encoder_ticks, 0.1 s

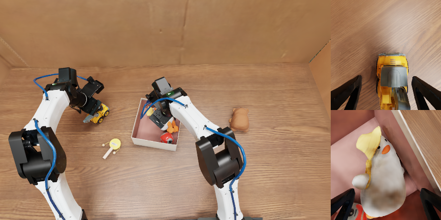R joints 26 125 100 -50 1 -21, 438 -40 79, 24 11 -97, 72 -68 10, 89. L joints 7 125 100 -48 13 40, 490 269 86, 30 -20 -93, -57 -82 -1, 67. Camera 51 -33 903, 44 -1 -90, -2 -100 0
2342,3471,3185,1481,2055,1808,89,2123,3472,3183,1506,2201,2504,67

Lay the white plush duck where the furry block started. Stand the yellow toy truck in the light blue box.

2342,3490,3151,1506,2049,1809,88,2108,3500,3165,1534,2187,2488,68
